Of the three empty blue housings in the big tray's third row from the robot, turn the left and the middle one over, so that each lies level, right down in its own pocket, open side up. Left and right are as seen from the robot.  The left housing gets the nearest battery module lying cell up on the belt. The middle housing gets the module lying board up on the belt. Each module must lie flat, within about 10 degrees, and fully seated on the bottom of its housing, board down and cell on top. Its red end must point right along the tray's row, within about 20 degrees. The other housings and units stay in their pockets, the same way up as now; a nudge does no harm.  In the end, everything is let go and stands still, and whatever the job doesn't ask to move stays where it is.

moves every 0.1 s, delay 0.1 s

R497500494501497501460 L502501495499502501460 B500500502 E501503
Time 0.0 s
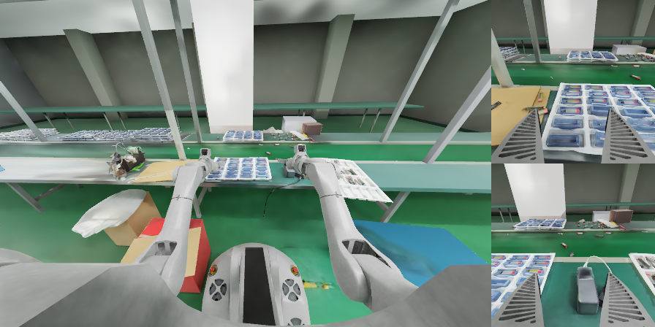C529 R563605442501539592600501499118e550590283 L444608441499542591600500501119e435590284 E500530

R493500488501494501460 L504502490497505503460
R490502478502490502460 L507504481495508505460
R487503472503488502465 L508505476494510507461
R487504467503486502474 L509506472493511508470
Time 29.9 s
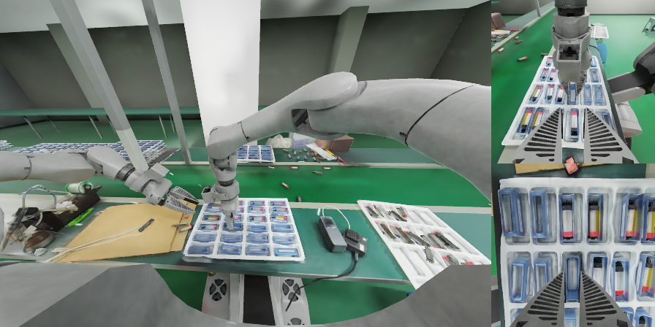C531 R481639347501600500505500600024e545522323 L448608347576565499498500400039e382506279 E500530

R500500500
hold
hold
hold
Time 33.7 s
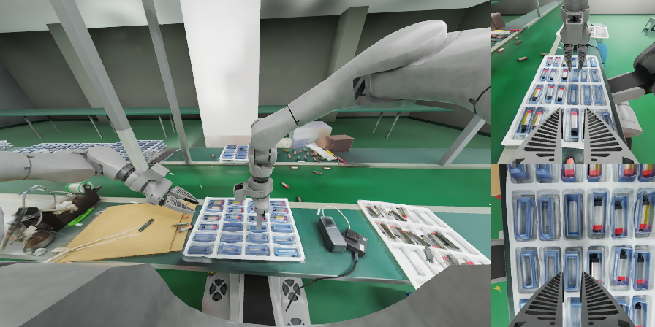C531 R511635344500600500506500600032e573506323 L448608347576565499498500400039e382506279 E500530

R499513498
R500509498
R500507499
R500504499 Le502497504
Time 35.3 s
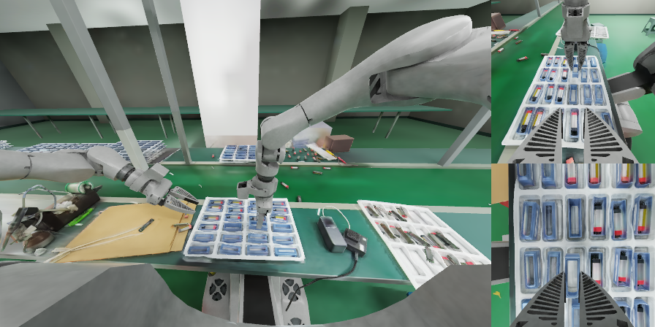C531 R511632344491600500505500600024e582506320 L448608347576565499498500400039e383505280 E500530

R497488501500500519490e561515476
R497489499499500520490
R498490498499500520490
R497489499500500520490
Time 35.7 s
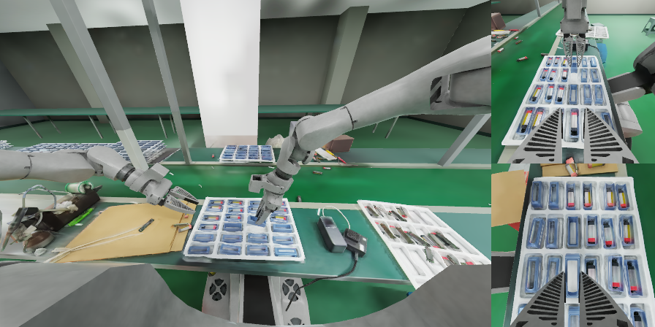C531 R510627345465594501504500600024e604510311 L448608347576565499498500400039e383505280 E500530

R497489499500500520490 L507500500500500497500
R497489499499500520490 L513500500500500494500
R497489500499500520490 L523502498499501491500
R499490501500501519490 L530503497499501488500
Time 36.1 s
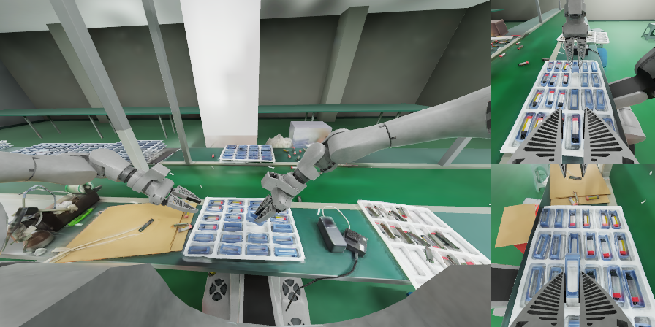C531 R508623345441581501502501600024e620519297 L452607348580560500499501400039e384507282 E500530

R500492501500501518490 L534506494499501487500
R500492500500500517490e513527475 L535508493498501486500
R501496499500500512490 L527507494498501490500
R501496499499500512490 L527509492498501490500
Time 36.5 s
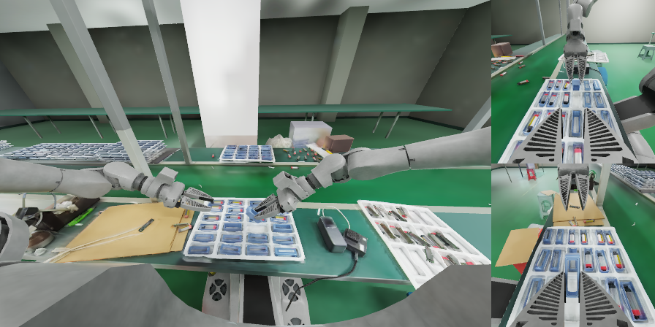C531 R508619346423564502503500600024e626528287 L465607348590543499499501400039e387514291 E500530

R499493500500500514490 L533503496499500487500
R500495500500500511490 L527507494499501490500
R500495499500499512490 L528507493499501490500
R499492500500499515490 L534504496499501487500
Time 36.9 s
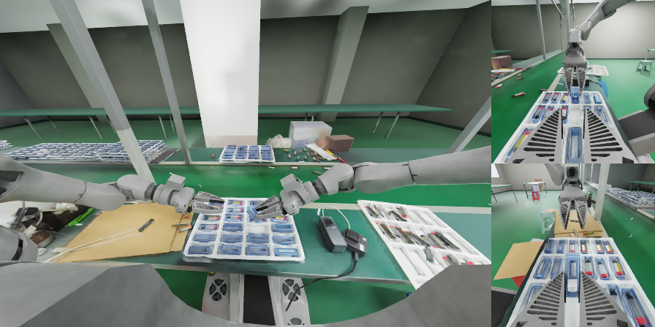C531 R507617346414550502502500600024e627535283 L476607348596529499499501400039e392523298 E500530

R500495499500500512490 L528506494499501489500
R500496498500500511490 L524508491498501491500
R499494499500500512490 L524505494499501491500
R499496499500500510490 L522505493499502492500
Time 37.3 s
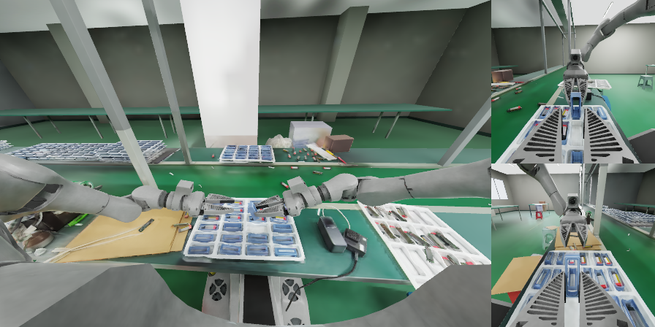C531 R507614346406534502502500600024e626541283 L487607348599513500500501400039e397533304 E500530

R499497498500499507490 L516505493499501494500
R499496499500499508490 L513503495499501495500
R499495500500499509490 L512501497500501496500
R499497498500499508490 L511502496500501496500e502514497
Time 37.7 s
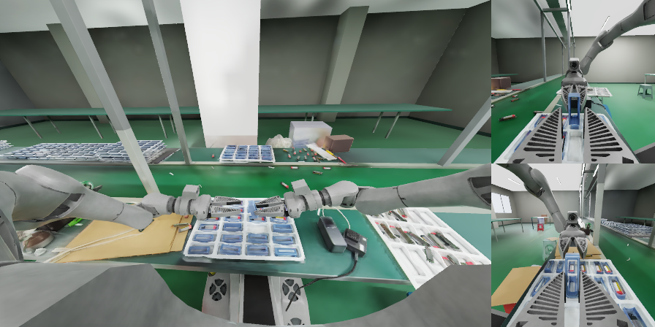C531 R507612346403523502502500600024e624546284 L493608347600505499499500400039e402541306 E500530

R499497498500500507490 L509501497500500496500e500513496
R499497499500500507490 L505508492
R500498499500500504490 L504505495
R499497499500499507490 L503501497
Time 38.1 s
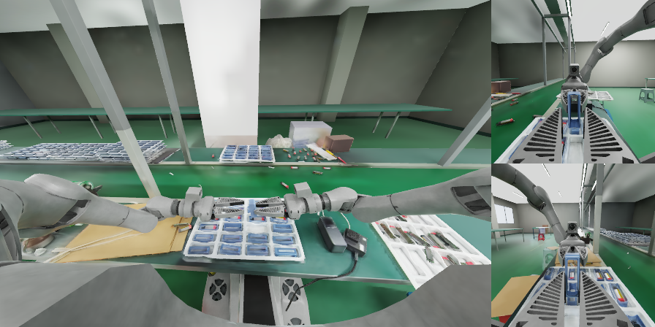C531 R507611346401513502502500600024e621552285 L496608347600500499499500400039e403545306 E500530

R499493500500499511490 L501501497
R499497497500499509490 L501500497
R499499496500500506490 L501500497
R500499499500500504490 L501500497e498504496
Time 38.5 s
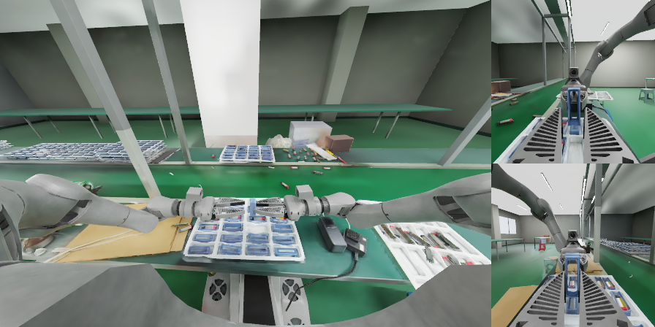C531 R507609346400502501501500600024e618558286 L496608347600501499499500400039e403545306 E500530

Le498504496
L499504498
R500498501
R500497501
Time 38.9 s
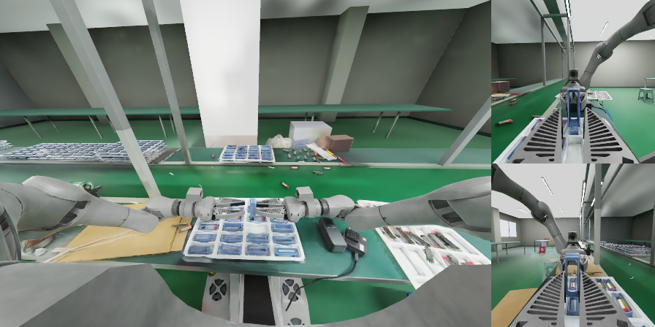C531 R507609346400500501501500600024e617560286 L496608346600500499499500400039e402546305 E500530

hold
hold
hold
hold
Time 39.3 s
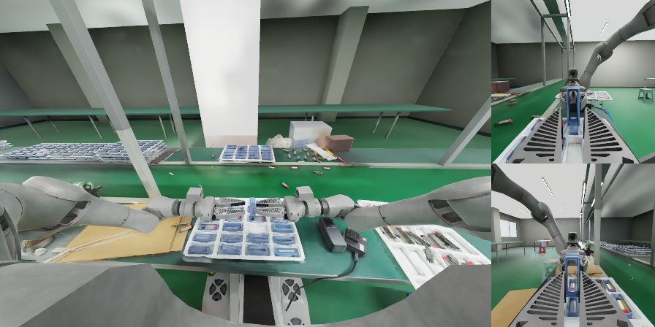C531 R507609346400499501501500600024e617560286 L497608346600500499499500400039e402546305 E500530

hold
L501500500499501501500
L503499500499501502500
L510498500
L516499501500500501500
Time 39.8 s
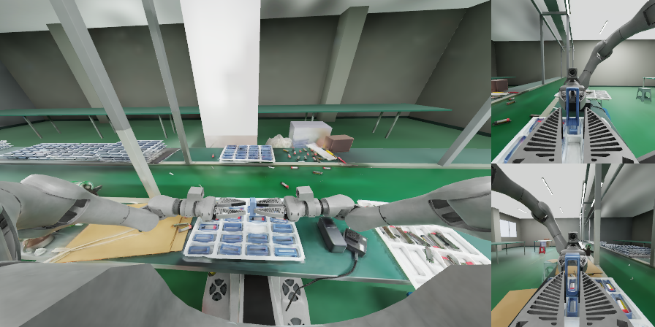C531 R507609346400499501501500600024e617560286 L498608346600502498498499400039e402545306 E500530

L517500500
L515499499
L510499499
L507499499
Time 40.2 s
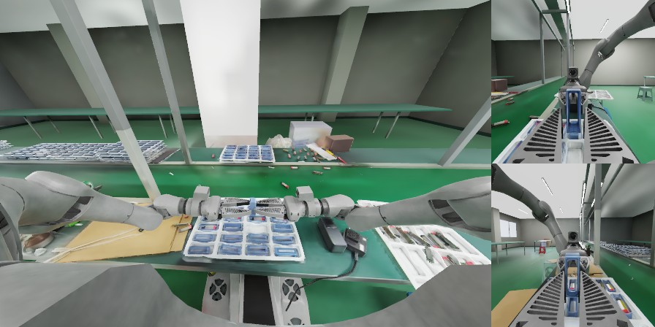C531 R507609346400499501501500600024e617560286 L503608346600503498498500400039e403544307 E500530

L504500499
L502501499
L501501499500500501461
L501501500500500501461
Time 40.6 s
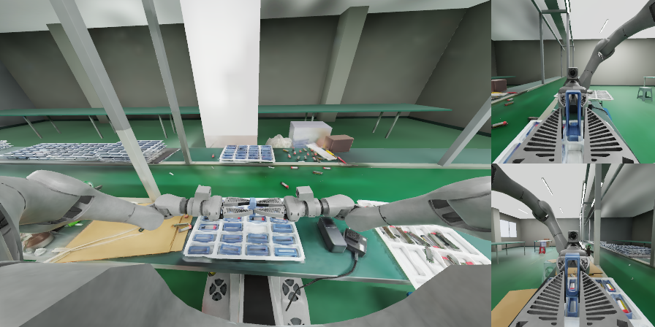C531 R507609346400499501501500600024e617560286 L504608346600503498498500400032e403543307 E500530

L501500500499500500476
L501500500499500500476
L501500500500500500476
R500500500500500500514
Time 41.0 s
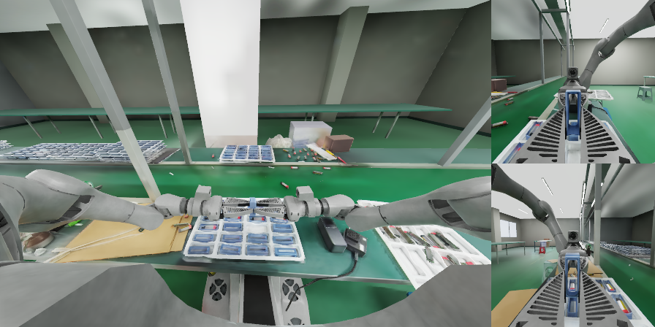C531 R507609346400499501501500600024e617560286 L504608346600503498498500400025e403543307 E500530

R500500500500500500510
R500500500500500500509
hold
hold
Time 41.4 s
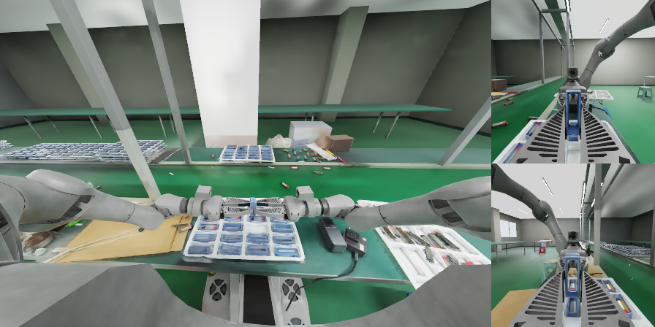C531 R507609346400499501501500600032e617560286 L504608346600503498498499400025e403542307 E500530

hold
R508500500 L500501499500501503490
R517500500 L501503499500501506490
R526503502503499496500 L501502503500500510490
R531504503505497493500 L501502503501499513490
R524504506508494489500 L501500506502499515490e482461489
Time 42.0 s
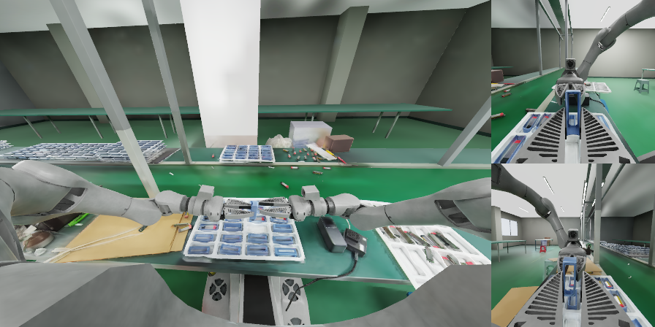C531 R514609346400502499499498600032e618559285 L505612345599515496497498400025e401536307 E500530

R515505508510493486500 L501500506502500517490e483460487
R511504510511493486500 L501501506501500518490
R511504511511493486500 L501501505501500518490
R510505510511492485500 L502501505502500518490
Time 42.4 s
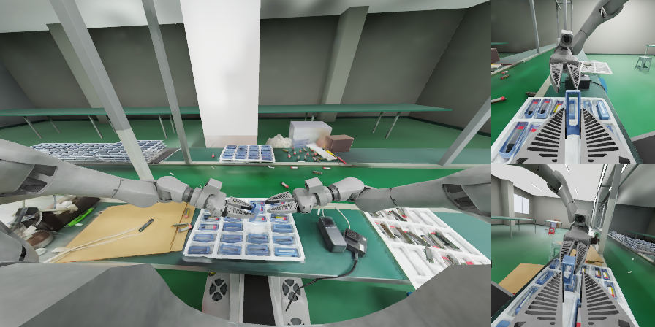C531 R520610348402520491488485598032e619552288 L506615345592539496496498400025e396520304 E500530

R510504510511492485500 L503502504502500519490
R510503510511493486500 L503502503502500519490
R509503509510493486500 L503503502502501519490
R510504510510493485500 L503504501501501519490
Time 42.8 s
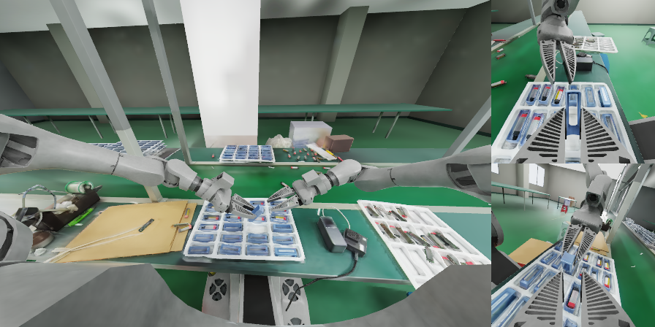C531 R523612351410541485473474593032e619544293 L507617346578562497497499400025e397506303 E500530

R510504510511492485500 L504504501501501519490e520473510
R509503510511492486500 L504503501501501519490e525474512
R509503510511493486500 L502507497500500519490
R514505513511493486500 L503507497500501519490
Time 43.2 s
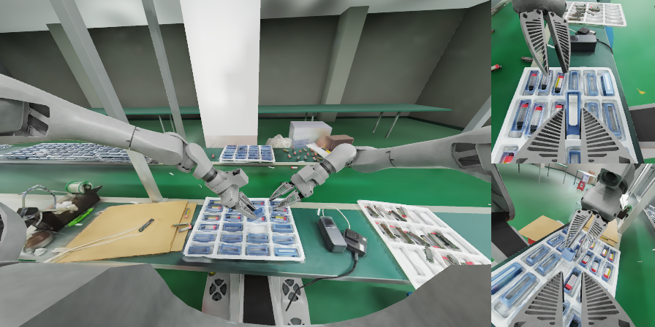C531 R527614354422560483457468584032e619536296 L508620346559581498497500400025e407495307 E500530

R517505516511492486500 L504507497500501519490
R522508522510493486500 L503507499501501518490
R527509526510494486500 L502506499501501517490
R521507521507496490500 L502504499500501512490
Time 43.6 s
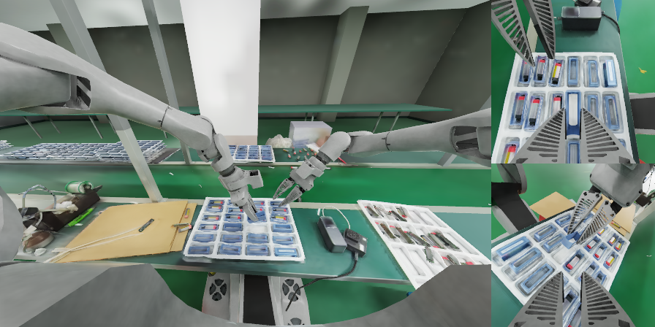C531 R534617361437576485442467574032e617531300 L509623346536593499497500400025e424486314 E500530

R520506520507495491500 L502504500500501512490
R525509523508494489500 L502504500500500514490
R521506521507495491500 L503504499500500512490e536500506
R521506521507495491500 L503506498500501511490e535504505
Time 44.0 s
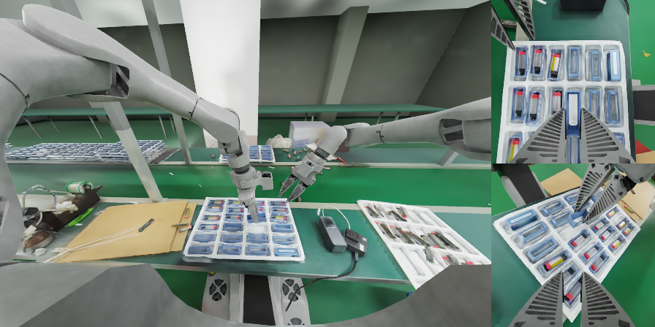C531 R542620369449585489433468567032e613529304 L510625346518598499496500400025e440483317 E500530

R526508524509494489500 L502508496499500512490
R521506522508495491500 L504506496499500510490
R521506522507494491500 L504510496500500507490
R525508525508494490500 L503515496499500504490
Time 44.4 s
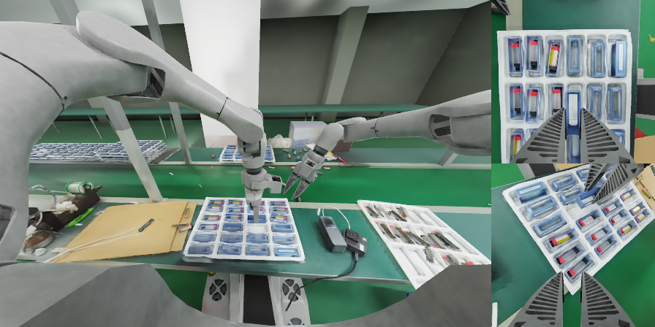C531 R552624377461592495424471559032e610527307 L510627347504600500496500400025e454484318 E500530

R520507520507495491500 L503514496499500503490
R521508519507495491500 L501508497
R525508524508494489500 L501503498
R522506521507495491500
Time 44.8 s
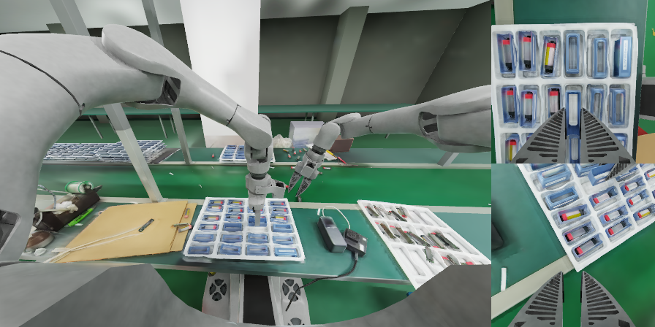C531 R561627386474597502416477550032e607527310 L511631346500600500495500400025e459487319 E500530

R521506521507495491500
R527508524508494489500
R523507521507495491500
R520507518506496492500
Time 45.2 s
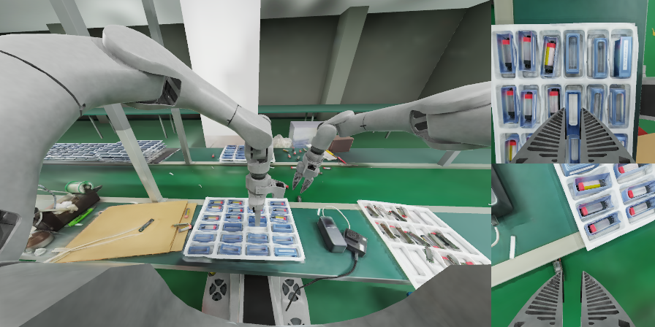C531 R569630394486599510410483540032e604526312 L511632346500600500495500400025e459487319 E500530

R520509517506497492500
R518508515505497493500
R514507511504497495500e498507501
R511506507502499496500e499507500
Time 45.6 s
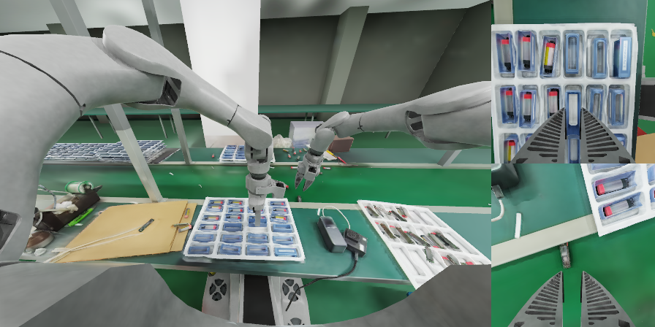C531 R575633400495598517407489534032e603527313 L511632346500600499496499400025e459488319 E500530

R508510502
R506510503
R505509502
R505508502501500499500
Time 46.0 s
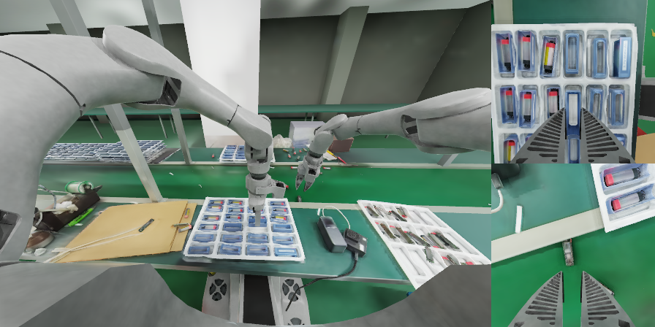C531 R577636401496598517406491534032e602529313 L511632346500600499496499400025e459488319 E500530

R505508502
R505509502501500498500
R505509502
R504506501
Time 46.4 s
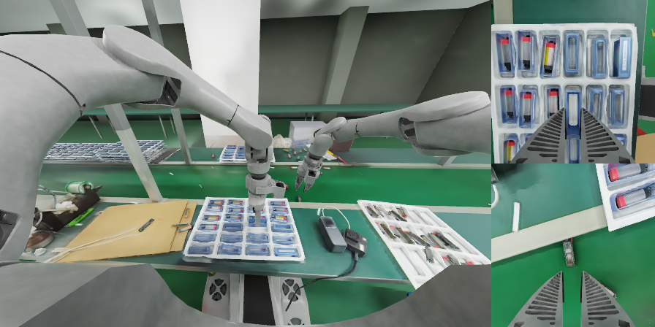C531 R577638402497598518406491534032e602530313 L511632346500600499496499400025e459488319 E500530

R505503501
R506502501
R506502501
R506502501
R506502501
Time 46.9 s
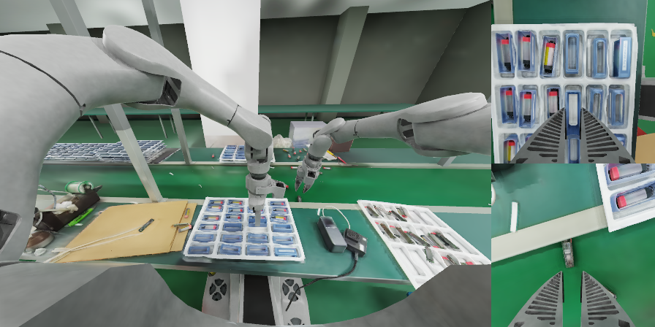C531 R577639402497598518406491533032e602531313 L511632346500600499496499400025e459488319 E500530

R504501501
R502501500
hold
hold
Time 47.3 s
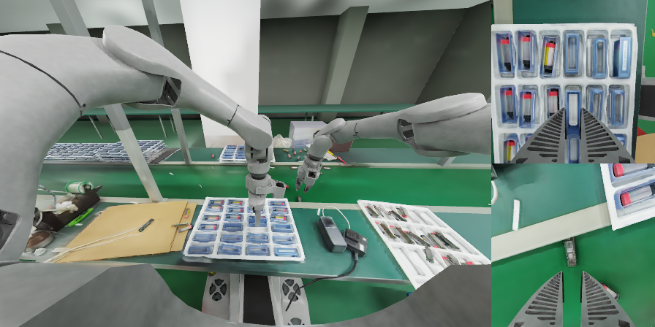C531 R578639402498598519406492534032e601531313 L511632346500600499496499400025e459488319 E500530

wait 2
R499500499499499499500 L499503500
R499501498499498498500 L499507500500501501490
R498502495497496497500 L499512500
R497503493496495496500 L499516500
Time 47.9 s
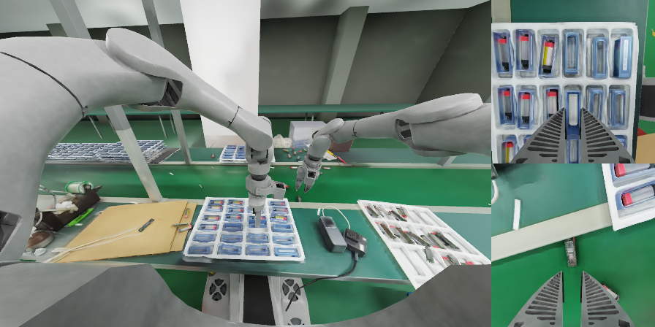C531 R578640402499598518406494532032e600531314 L511633345499600499496499400025e460489319 E500530

R496507494496496496500 L500515501
R496511494497496496500 L500512502
R497514495498497498500 L500508503
R499516497 L500506502
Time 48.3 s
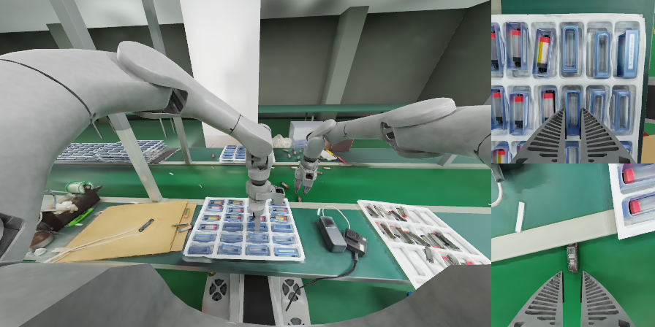C531 R577643400504599514404500528032e595533317 L510638345499600499495499400025e461492320 E500530

R500515498 L500503502
R499513497 L500502503
R499508498 L500501503
R500505499 L500501502
